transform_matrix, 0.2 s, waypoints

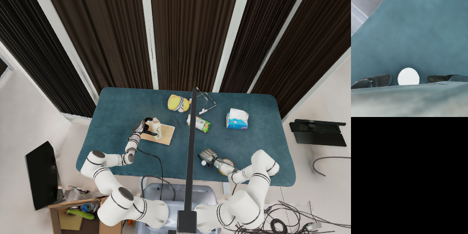R 358 -140 14, -20 24 -95, 76 65 0, 49, tips -19 85 133, -29 126 147, -30 75 86, -44 81 72, -61 76 63. L 527 198 143, 34 -87 -35, 93 37 0, 102, tips 10 62 149, 17 155 151, 27 75 91, 37 80 75, 56 79 69. Camera -118 17 1271, 55 3 -84, 6 -100 0
right matrix: -0.618 0.760 -0.203 0.358 0.722 0.650 0.236 -0.140 0.312 -0.001 -0.950 0.014; gripper: 0.049; thumb: -0.019 0.085 0.133; index: -0.029 0.126 0.147; middle: -0.030 0.075 0.086; ring: -0.044 0.081 0.072; little: -0.061 0.076 0.063
left matrix: -0.132 0.930 0.344 0.527 0.321 0.368 -0.873 0.198 -0.938 -0.004 -0.347 0.143; gripper: 0.102; thumb: 0.010 0.062 0.149; index: 0.017 0.155 0.151; middle: 0.027 0.075 0.091; ring: 0.037 0.080 0.075; little: 0.056 0.079 0.069

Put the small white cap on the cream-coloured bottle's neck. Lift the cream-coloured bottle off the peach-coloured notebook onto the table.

right matrix: -0.618 0.760 -0.203 0.357 0.722 0.650 0.235 -0.140 0.311 -0.001 -0.951 0.013; gripper: 0.046
left matrix: -0.128 0.929 0.347 0.530 0.319 0.370 -0.872 0.192 -0.939 -0.001 -0.344 0.144
